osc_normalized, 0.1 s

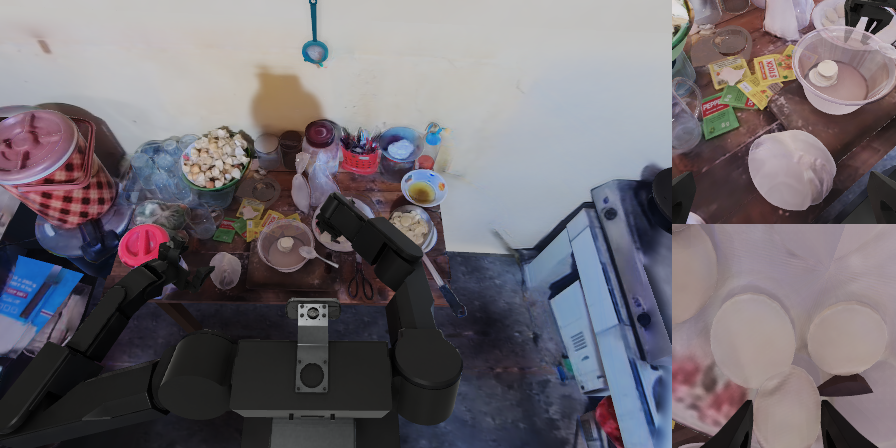R 528 -18 35, -6 20 -98, -61 -78 -12, 38. L 341 331 228, 66 -49 -57, -59 -80 0, 99. Camera -131 -30 1219, 51 -1 -86, 1 -100 1

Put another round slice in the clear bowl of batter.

[0.002, 0.002, 0.027, 0.004, -0.001, -0.011, 0.33, 0.000, 0.000, 0.000, 0.000, 0.000, 0.000, -0.98]
